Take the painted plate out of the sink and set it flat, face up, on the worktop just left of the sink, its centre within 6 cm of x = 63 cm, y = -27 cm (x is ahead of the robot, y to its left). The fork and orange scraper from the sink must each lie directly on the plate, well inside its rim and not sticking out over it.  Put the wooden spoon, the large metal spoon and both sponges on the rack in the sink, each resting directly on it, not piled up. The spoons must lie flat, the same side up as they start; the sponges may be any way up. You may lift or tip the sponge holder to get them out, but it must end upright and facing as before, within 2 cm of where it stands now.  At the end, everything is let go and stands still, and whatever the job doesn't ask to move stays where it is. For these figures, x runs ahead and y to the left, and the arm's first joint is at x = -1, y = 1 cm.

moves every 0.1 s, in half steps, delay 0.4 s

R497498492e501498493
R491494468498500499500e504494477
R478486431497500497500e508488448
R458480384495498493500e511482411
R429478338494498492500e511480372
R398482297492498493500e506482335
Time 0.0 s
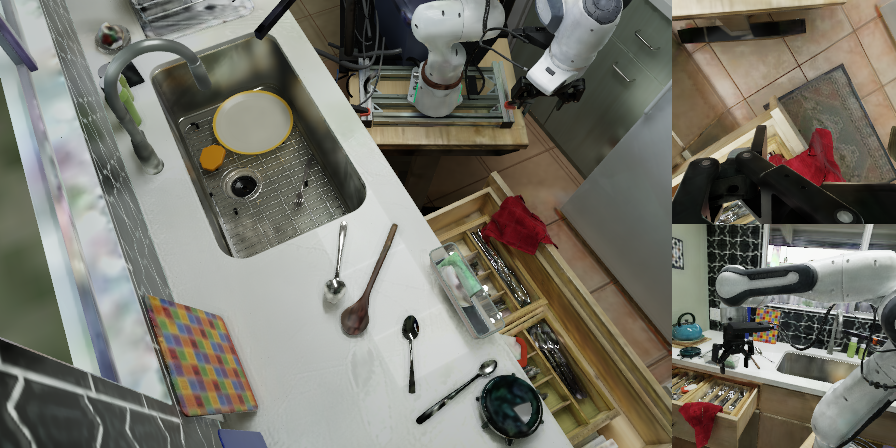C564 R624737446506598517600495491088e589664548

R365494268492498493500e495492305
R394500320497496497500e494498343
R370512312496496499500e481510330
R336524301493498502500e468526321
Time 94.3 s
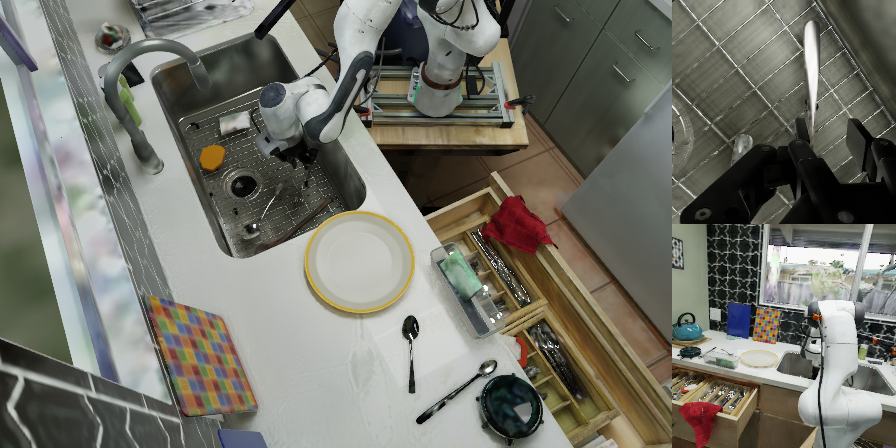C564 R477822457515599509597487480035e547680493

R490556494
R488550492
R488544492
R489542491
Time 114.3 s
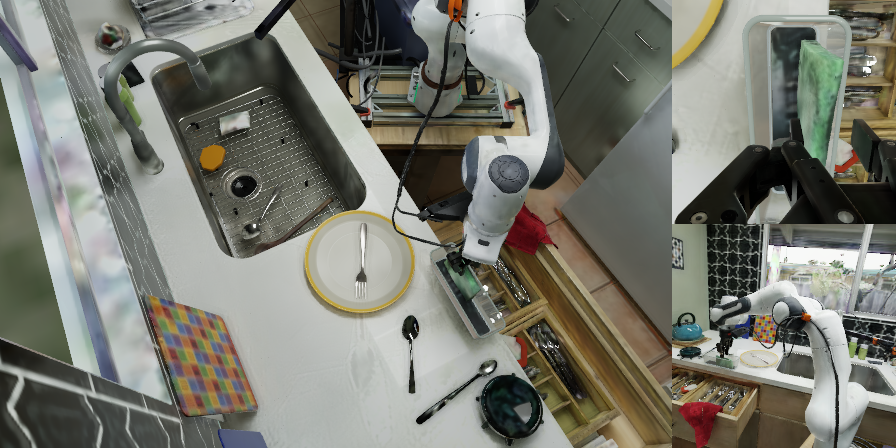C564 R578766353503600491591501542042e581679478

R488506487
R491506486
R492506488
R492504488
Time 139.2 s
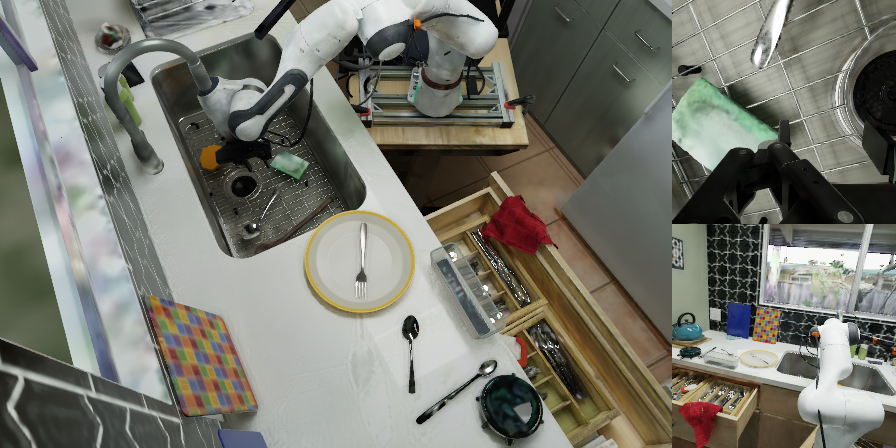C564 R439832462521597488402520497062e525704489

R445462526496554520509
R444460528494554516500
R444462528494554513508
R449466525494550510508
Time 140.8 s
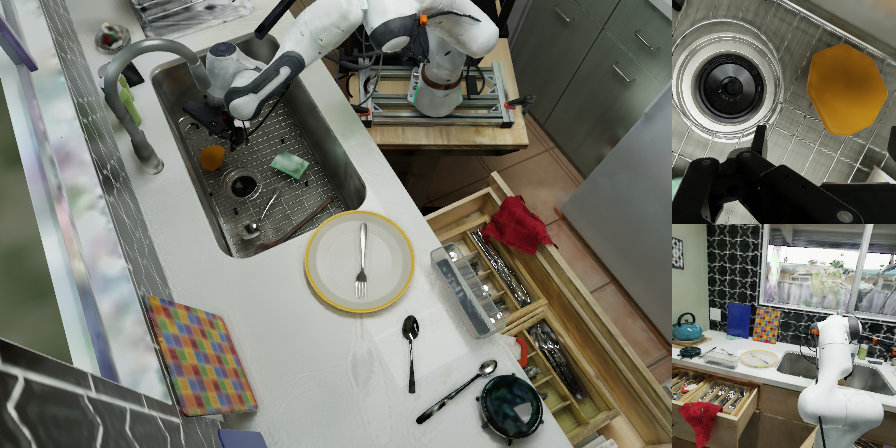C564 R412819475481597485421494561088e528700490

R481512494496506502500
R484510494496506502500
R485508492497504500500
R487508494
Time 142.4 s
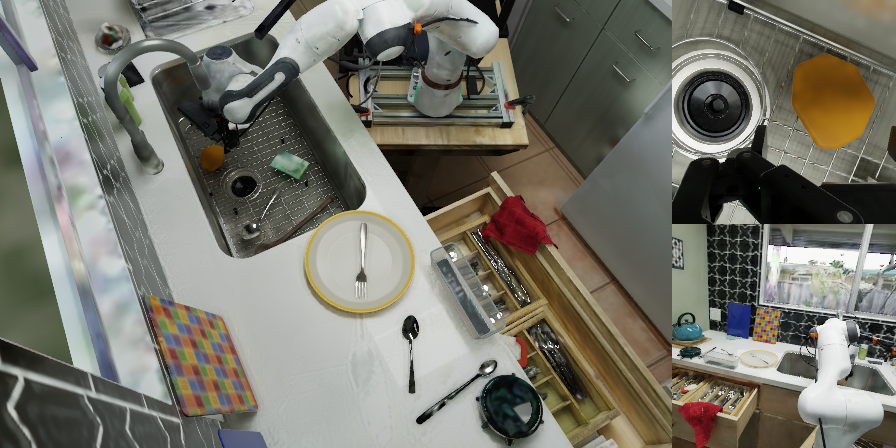C564 R407822475479597485425494566088e526704488

R503498500
R503498500
R504498501
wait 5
R487524502497500500500
R473550503496500502500
R466560502495500503500
R459570501495498503500
R452572498496496505500
R451564495498496506500
R454560492499496507500
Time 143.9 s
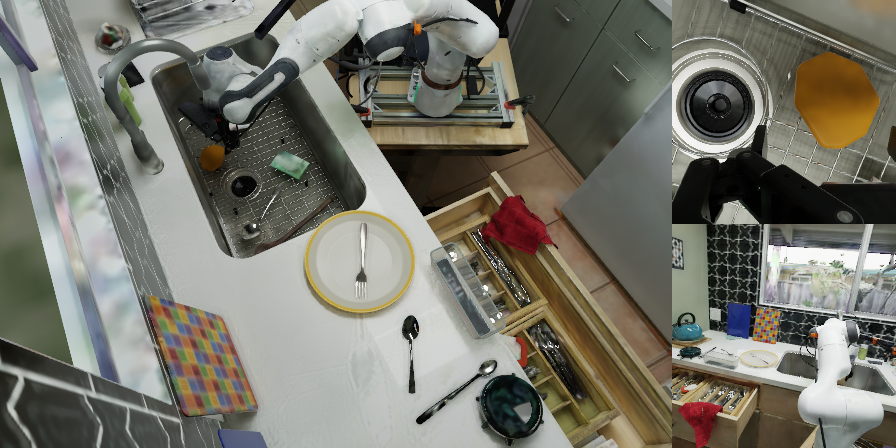C564 R408824475480597484426496567088e525706488

R458552490499496507500
R460546491498496509500
R461542493498496509500
R464538495498496509500
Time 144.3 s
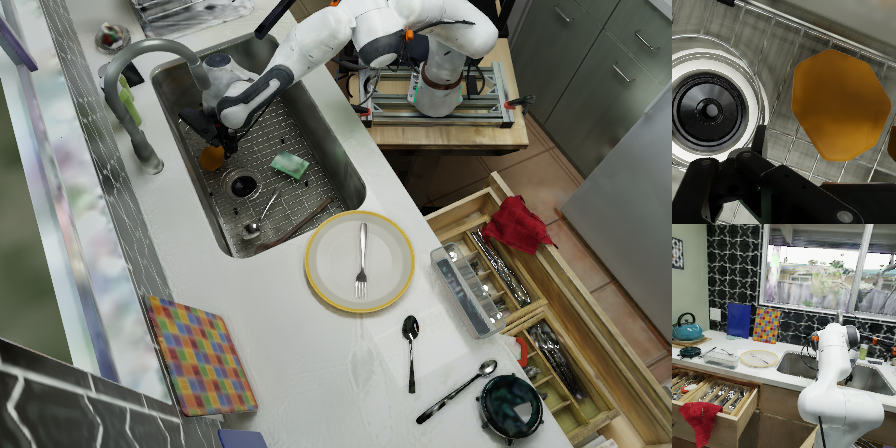C564 R406832475481597483426497568088e522712489

R467532498499496507500
R470526498499496507500
R470520498499496507460
R472518499498496506460
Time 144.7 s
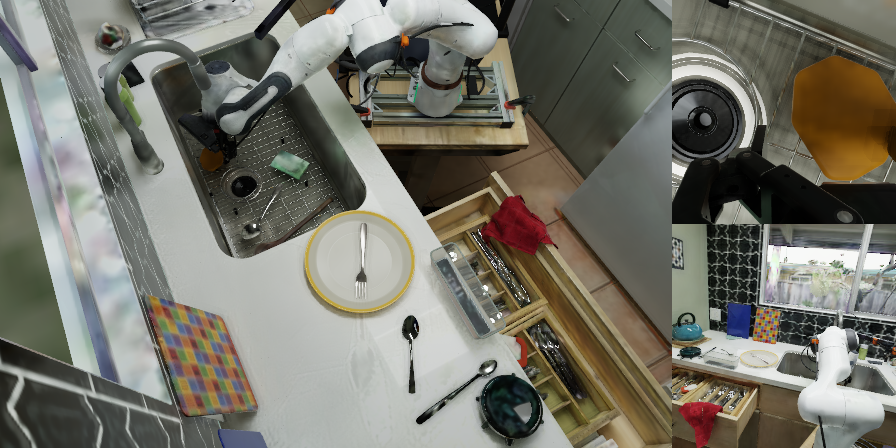C564 R404836474481597483426497567088e520716488

R473516500498496506460
R476518500498498506460
R477516502498498506460
R484514500499498504460
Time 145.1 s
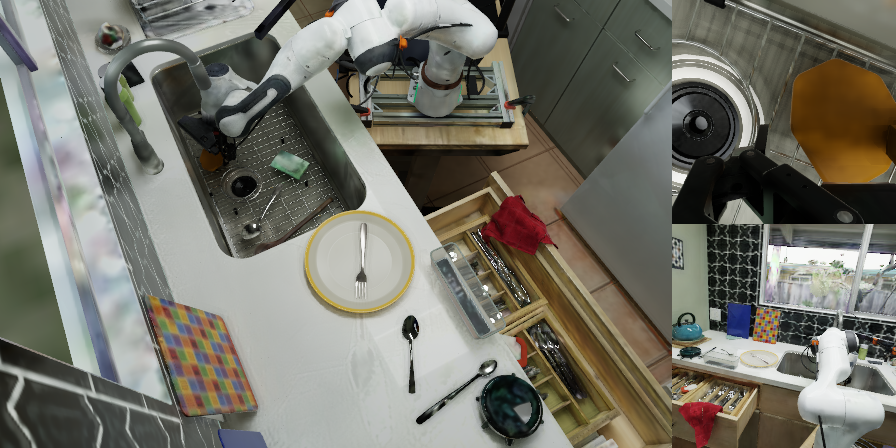C564 R403837474481597483426497567075e519717489

R493512499500498503460
R500512500502498501460
R503512500502500501460
R504512501
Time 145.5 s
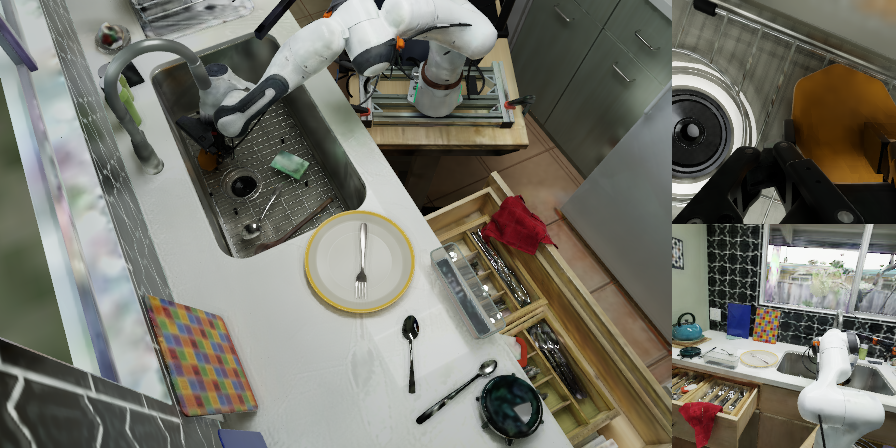C564 R400838474479596482426496567051e518719490

R507512501
R507512501
R509512502
R510500504
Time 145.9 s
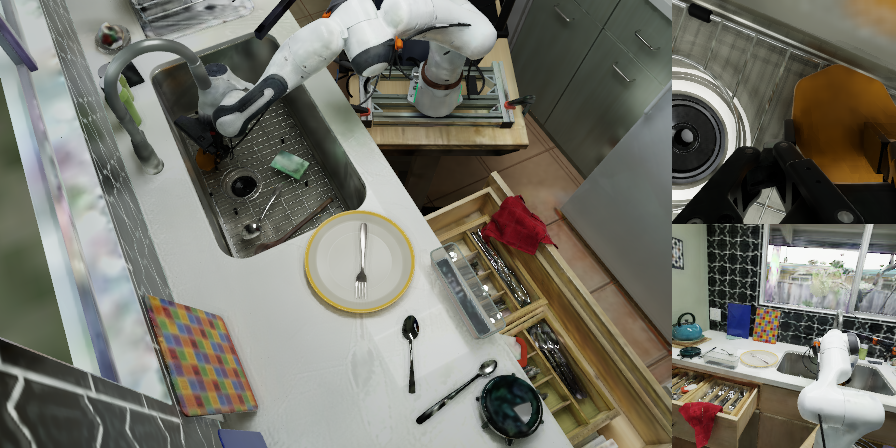C564 R399838474477596482425495566051e517719490

R513490506
R518468510
R524448513
R528430517
R532416518
R535426515
R539442510
R542462507502498494490
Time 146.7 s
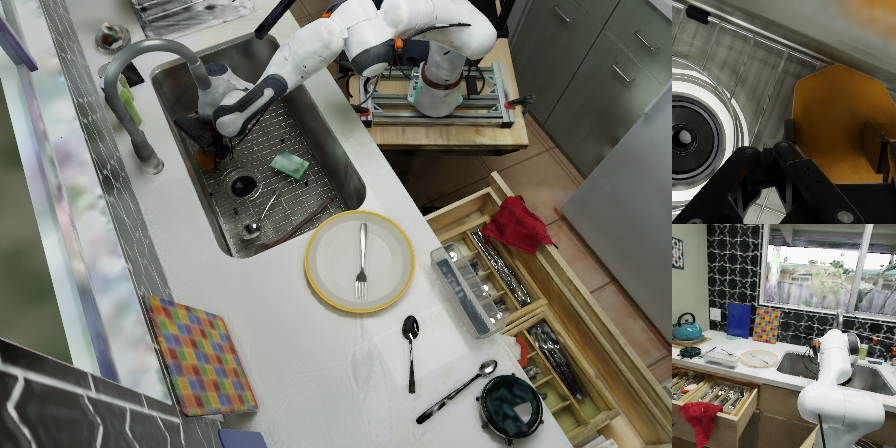C564 R399836474477595482425494566051e518718490

R539472507504498493490
R536476507504498493490
R533474508502500494490
R532476506502500494490
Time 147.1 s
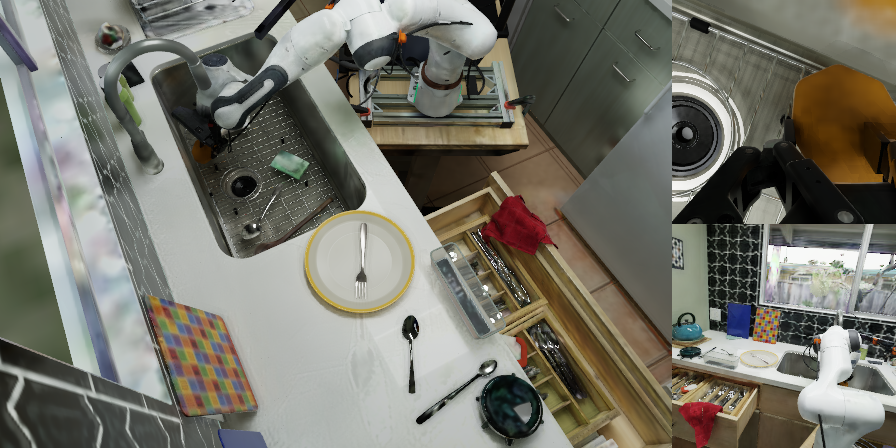C564 R399830475475595481426494567051e519714491

R529482507501500493490
R523492507
R512500508
R503506505
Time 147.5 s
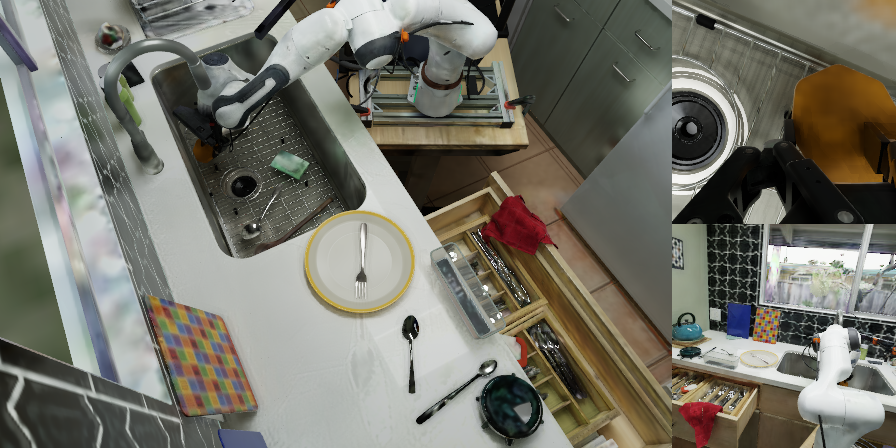C564 R400828475476595482425494566051e520712490

R497508503
R493506499
R491504498
R490504496
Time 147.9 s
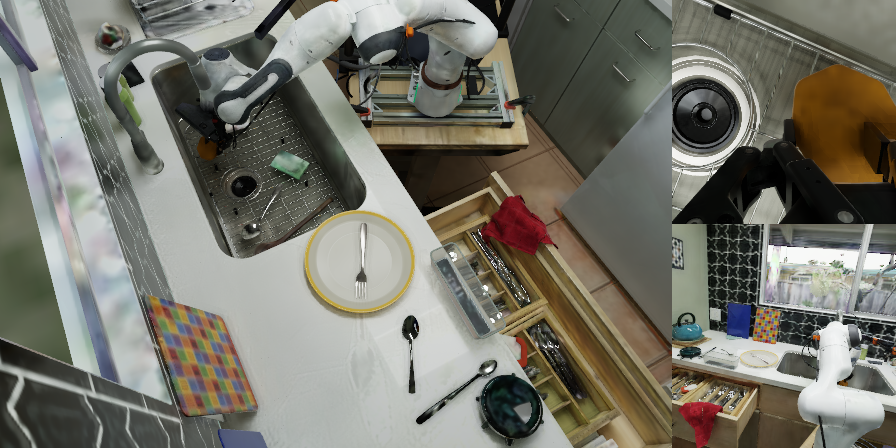C564 R404826476478596482425496566051e522709490

R490504496
R490504496
R490504496
R491504498
R493506499
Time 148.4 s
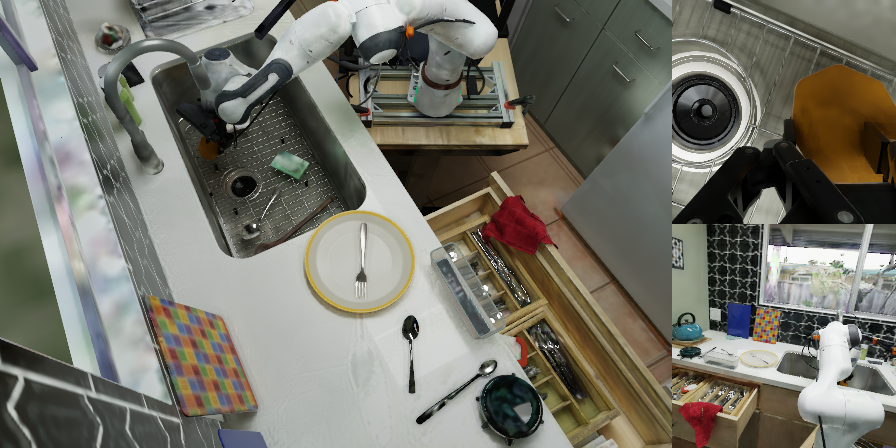C564 R404827476479596482425496566051e522709490

R494506500
R496504502
hold
hold
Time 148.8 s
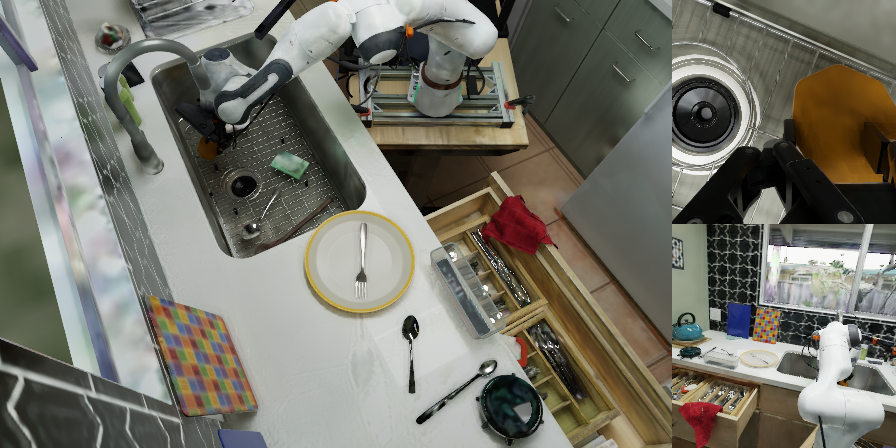C564 R404827476478596482425496566051e522709490

hold
hold
hold
hold
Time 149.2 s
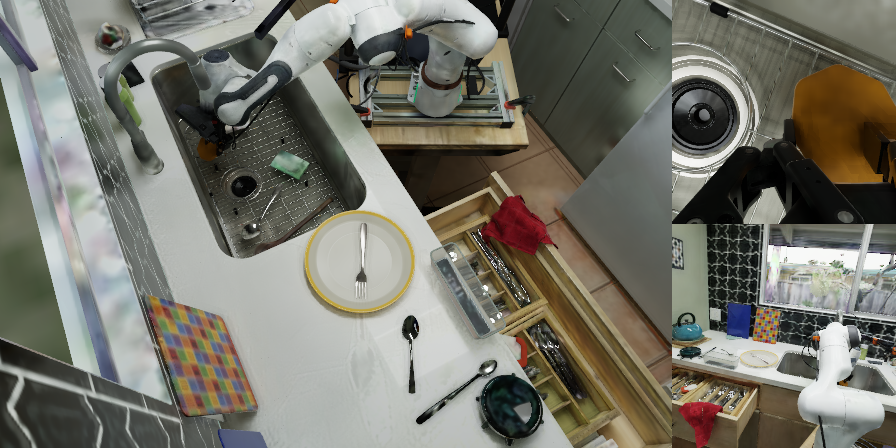C564 R403827476478596482425495566051e522710490

hold
R523476477500496503490
R542454457502494504490
R563444440503490505490
R579438434503490508490
R584444443505490507490
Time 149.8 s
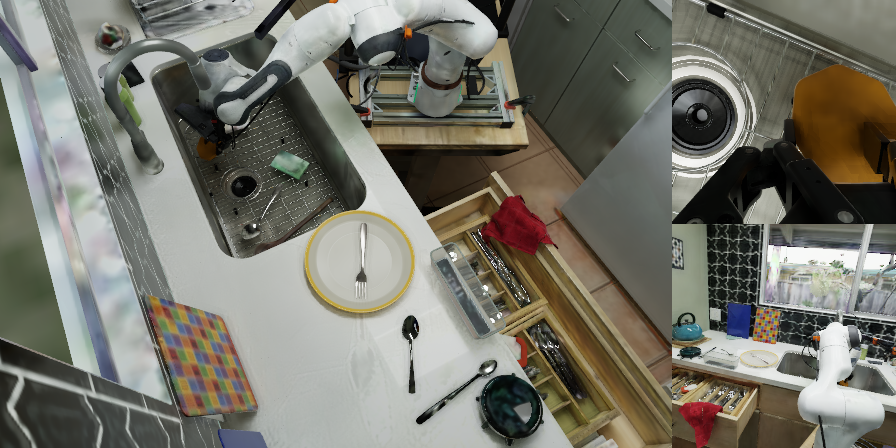C564 R403827476478596482425495566051e522709490

R589450453506490508490
R589454458506488508490
R583458466505488507490
R585458463505484507490
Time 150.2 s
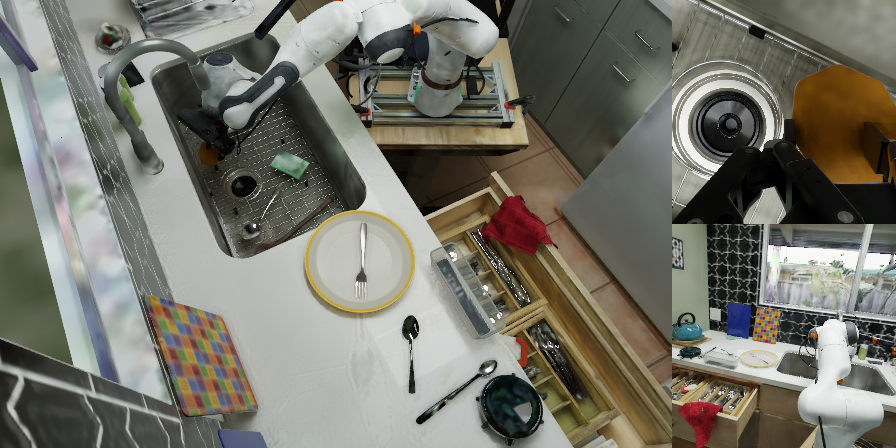C564 R409821465477595481422494562051e527704487

R585456463505482507490
R581456465505480507490
R581454462502476507490
R582452460502472507490
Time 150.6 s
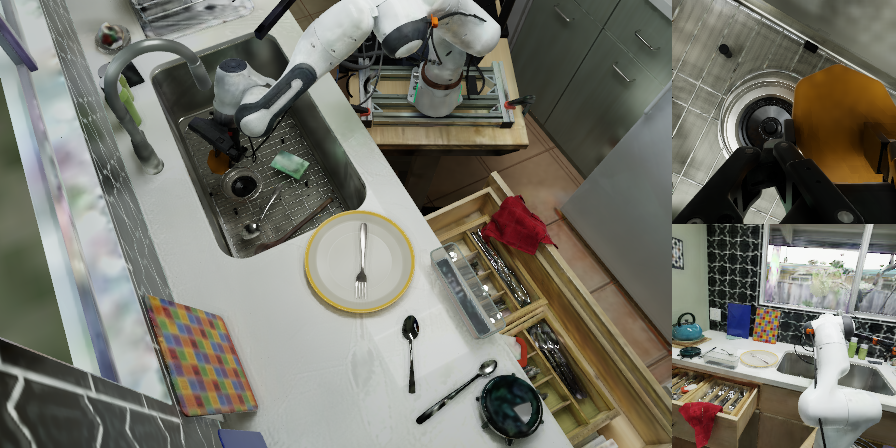C564 R418817455476595480418491557051e535697484

R577454464502472507490
R578452462500466506490
R579450458502462504490
R575452459500462503490
